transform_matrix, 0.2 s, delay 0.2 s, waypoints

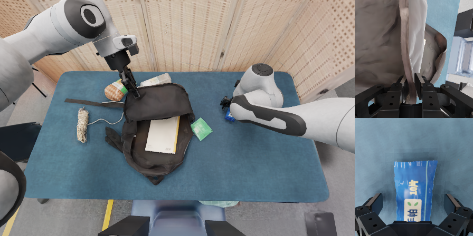R 644 -268 18, 0 0 -100, -34 -94 0, 85. L 589 181 255, -47 -33 -82, -80 -23 55, 11. Camera 264 -2 764, 40 3 -91, 5 -100 -1
right matrix: 0.939 -0.344 0.003 0.644 -0.344 -0.939 0.002 -0.268 0.002 -0.003 -1.000 0.018; gripper: 0.085
left matrix: 0.371 -0.800 -0.471 0.589 -0.915 -0.230 -0.331 0.181 0.157 0.554 -0.818 0.255; gripper: 0.011

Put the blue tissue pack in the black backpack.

right matrix: 0.940 -0.341 0.001 0.643 -0.341 -0.940 -0.002 -0.268 0.002 0.001 -1.000 0.018
left matrix: 0.370 -0.796 -0.479 0.589 -0.917 -0.230 -0.326 0.180 0.149 0.560 -0.815 0.255; gripper: 0.000
